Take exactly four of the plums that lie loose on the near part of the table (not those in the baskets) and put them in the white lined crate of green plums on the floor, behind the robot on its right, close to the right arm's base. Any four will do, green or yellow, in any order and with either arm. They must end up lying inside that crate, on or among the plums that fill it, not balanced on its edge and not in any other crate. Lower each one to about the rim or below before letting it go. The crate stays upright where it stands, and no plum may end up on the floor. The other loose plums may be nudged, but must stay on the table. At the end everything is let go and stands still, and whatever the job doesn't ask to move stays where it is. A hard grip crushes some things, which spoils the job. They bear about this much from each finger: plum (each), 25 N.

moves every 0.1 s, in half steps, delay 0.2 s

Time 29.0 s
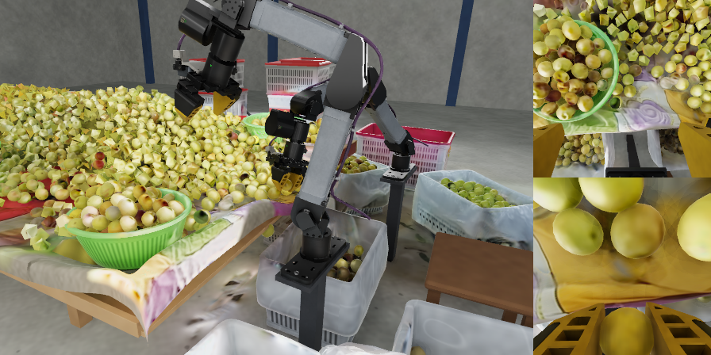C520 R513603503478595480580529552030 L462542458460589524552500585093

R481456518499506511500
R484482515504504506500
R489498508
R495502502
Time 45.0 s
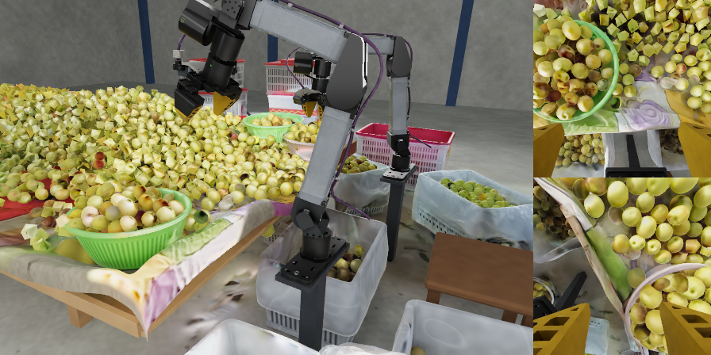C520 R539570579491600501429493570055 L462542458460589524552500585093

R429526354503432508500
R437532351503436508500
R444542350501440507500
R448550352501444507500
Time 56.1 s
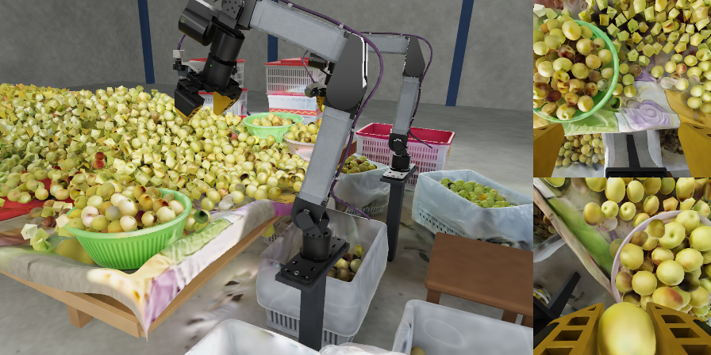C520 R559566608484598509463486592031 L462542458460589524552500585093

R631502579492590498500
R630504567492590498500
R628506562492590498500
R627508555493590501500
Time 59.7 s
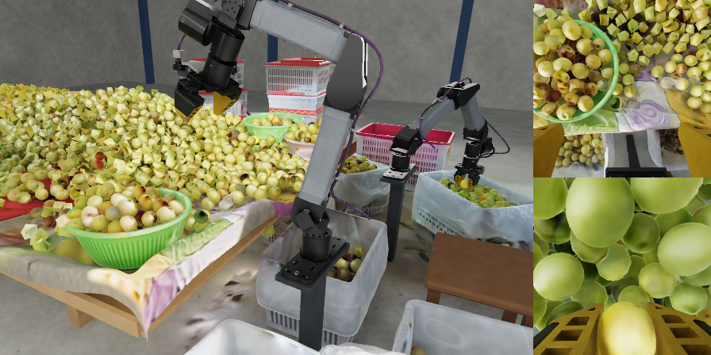C520 R714654634497600498563500422031 L462542458460589524552500585093

R509510500503506499500
R504510500502506501500
R503508499
hold
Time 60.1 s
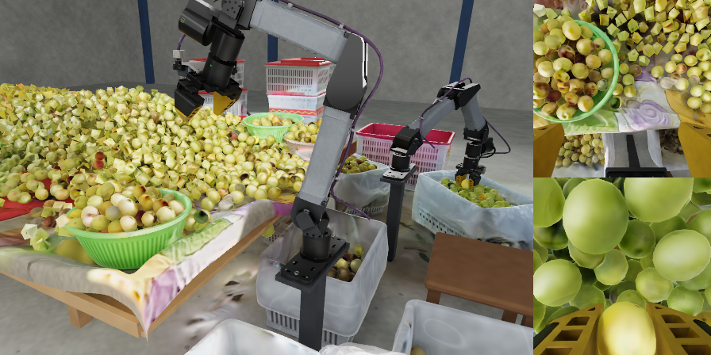C520 R715655633498600498562500421031 L462542458460589524552500585093

hold
hold
R499500502500500500522
R499500502500500500522
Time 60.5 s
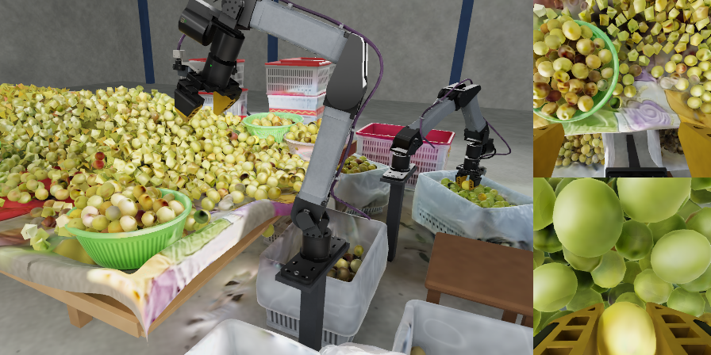C520 R716655633498600498561500421031 L462542458460589524552500585093

R500500500500500500513
hold
hold
hold
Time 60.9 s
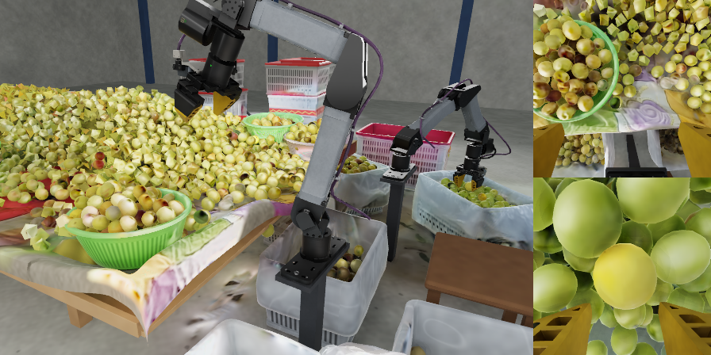C520 R716655633498600498561500420052 L462542458460589524552500585093

R497482501
R497466501
R489426504
R482386505500496500500
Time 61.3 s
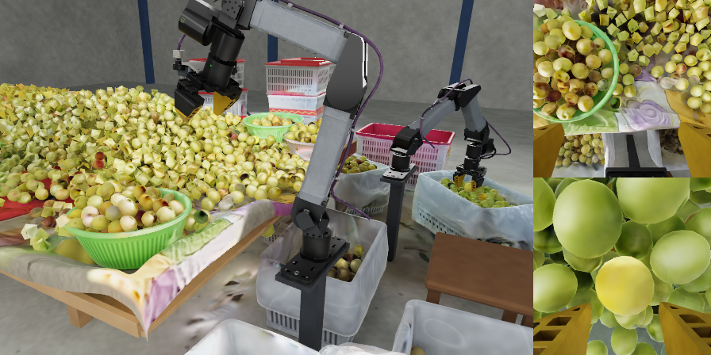C520 R716655633498600498561500420052 L462542458460589524552500585093

R462334511502496496500
R446300517503494493500
R416296523501490494500
R397312527499488497500
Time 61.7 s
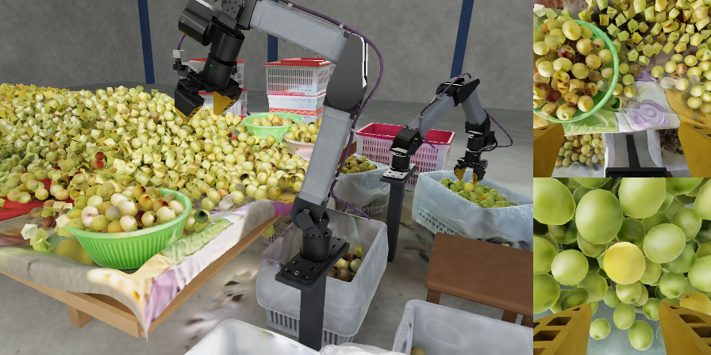C520 R714639634501600500560499420052 L462542458460589524552500585093

R370338523496484500500
R355354516495484502500
R345366511493480501500
R343370510495478497500
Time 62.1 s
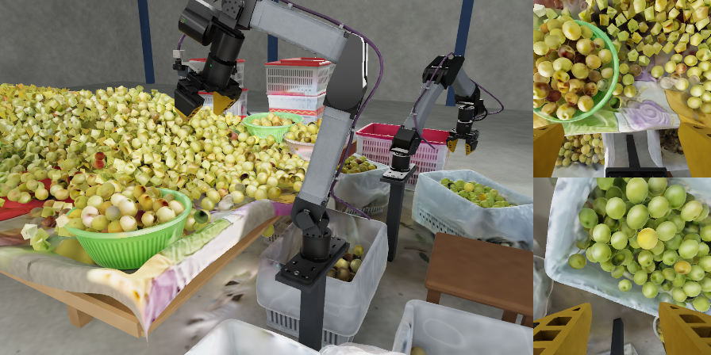C520 R701612643506600504567499426052 L462542458460589524552500585093

R335382504495476496500
R332394496495474496500
R328408486494472495500
R327418479494470495500
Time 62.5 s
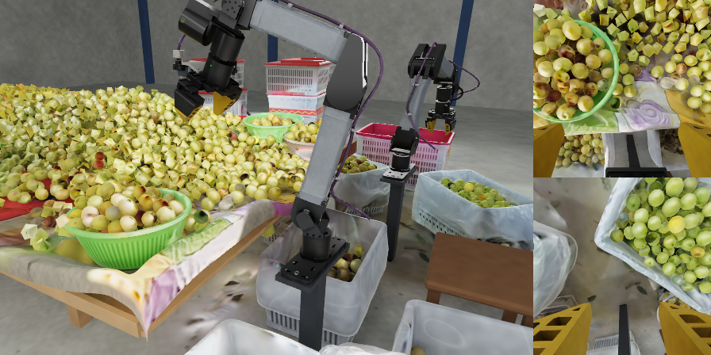C520 R677593650508599508578499437052 L462542458460589524552500585093

R326428465494466495500
R327432454494464495500
R331438441496462494500
R335444432496460494500
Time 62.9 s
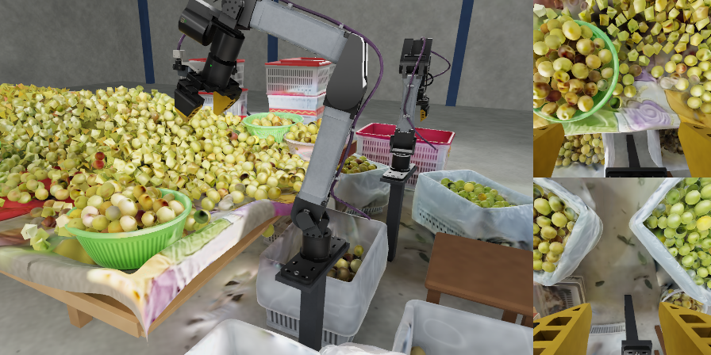C520 R649581652508599512589498455052 L462542458460589524552500585093

R339452418496456494500
R347458411495452491500
R354466401495448491500
R360470397498446490500
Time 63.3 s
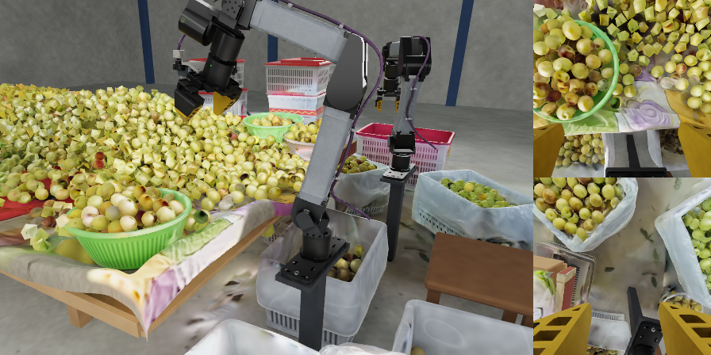C520 R619572647505599516599498483052 L462542458460589524552500585093

R369472392500444491500
R376474393502442492500
R383474392505442494500
R384472395509442495500
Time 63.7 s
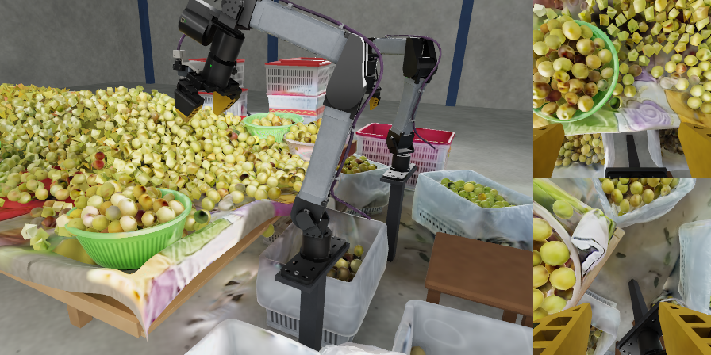C520 R592569633500599515598496521052 L462542458460589524552500585093

R386474394509446495500
R390482396509448495500
R393492393507452494500
R397496390509454495500
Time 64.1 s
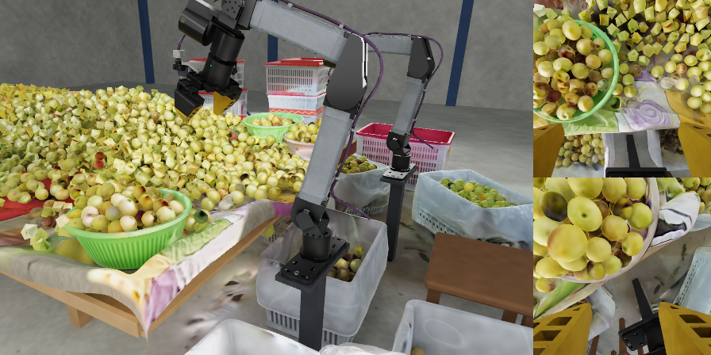C520 R568566615494599516583497555052 L462542458460589524552500585093

R399494385510458498500
R403496382511460501500
R409500378511464505500
R410502376510466507500
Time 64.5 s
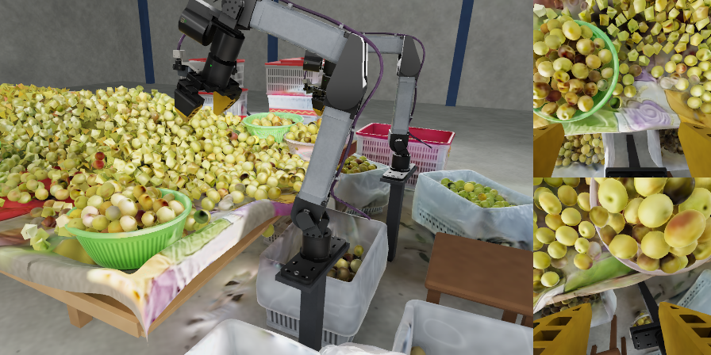C520 R548567594491599514564495577052 L462542458460589524552500585093

R412506371509470509500
R412510366508472511500
R422516360507474512500
R427518358507474514500
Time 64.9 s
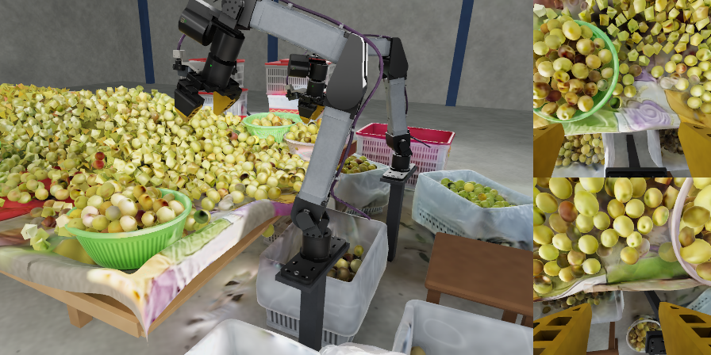C520 R533570571488598513547494588052 L462542458460589524552500585093

R435524355507476514500
R438528354505478513500
R447540354505480513500
R451548354505482513500
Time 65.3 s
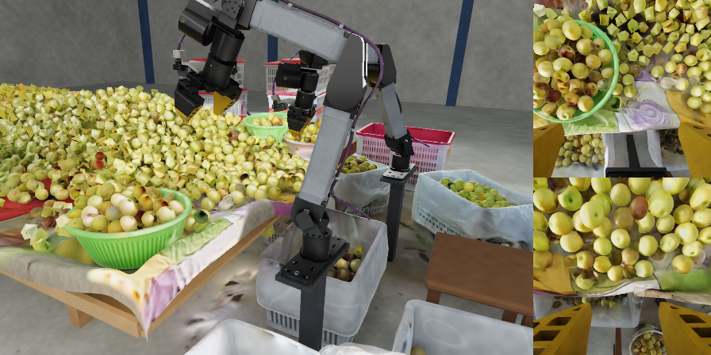C520 R522576545483598511532495595052 L462542458460589524552500585093

R459562370504484511500
R460570382504488511500
R465574420505494509500
R465572446504498511500
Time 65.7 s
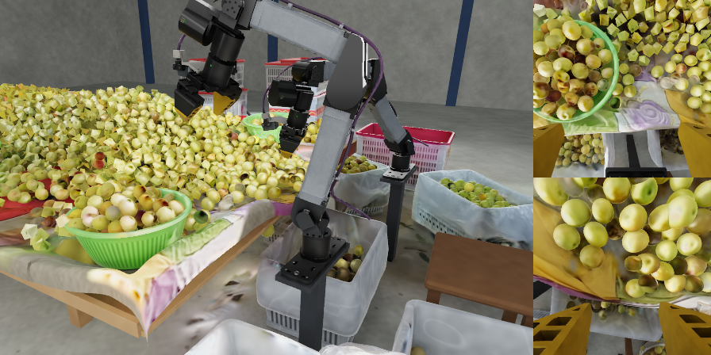C520 R516586524480598509523496597052 L462542458460589524552500585093

R472554474504500511500
R476536489504502511500
R486522496505500509500
R494516499506500505500
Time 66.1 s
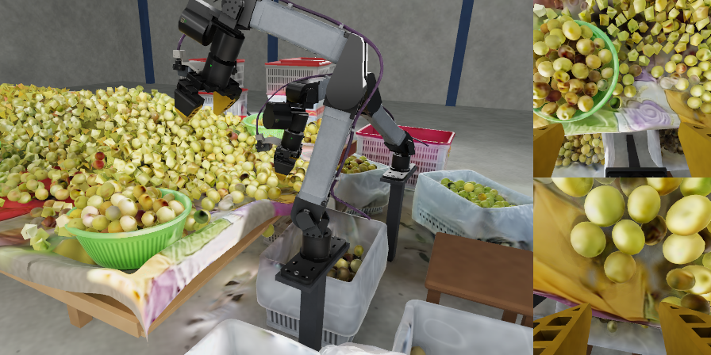C520 R511598515478597507521497598052 L462542458460589524552500585093

R499514502507500503500
R501510503507500503500
R501508503507500503500
R502510505507500503500
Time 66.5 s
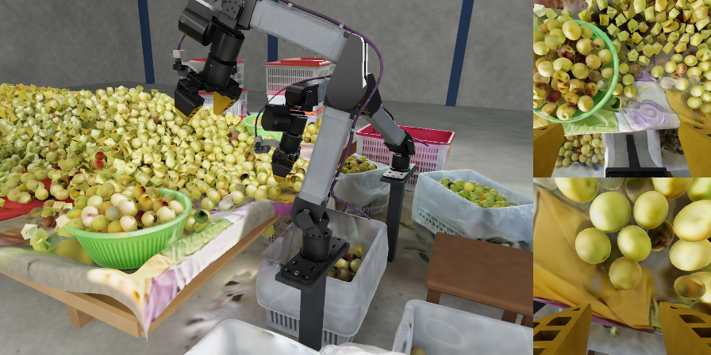C520 R510599514476597507521498598052 L462542458460589524552500585093

R503506504508500502500
hold
R502494496
R500494496
